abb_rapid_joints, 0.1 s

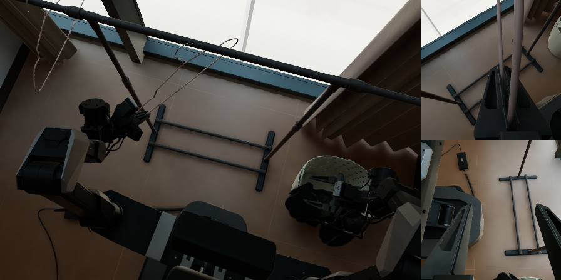R joints -5 108 -57 48 61 -101, 256 -210 968, -2 88 -48, 100 3 1, 62. L joints 16 97 -15 -43 -38 30, 316 313 937, 70 -42 -57, -52 -85 -1, 5. Camera 100 31 1821, 23 8 -97, 33 -94 0
T_ROB_R: MoveAbsJ [-5.3,108.2,-56.8,47.7,61.3,-101.0], vmax, fine, tool0;
T_ROB_R: g_MoveTo 61.8;
T_ROB_L: MoveAbsJ [15.9,96.9,-15.1,-43.0,-37.7,30.0], vmax, fine, tool0;
T_ROB_L: g_MoveTo 4.7;

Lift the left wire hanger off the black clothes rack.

T_ROB_R: g_MoveTo 61.5;
T_ROB_L: MoveAbsJ [17.1,98.2,-12.6,-43.3,-41.6,35.1], vmax, fine, tool0;
T_ROB_L: g_MoveTo 0.0;
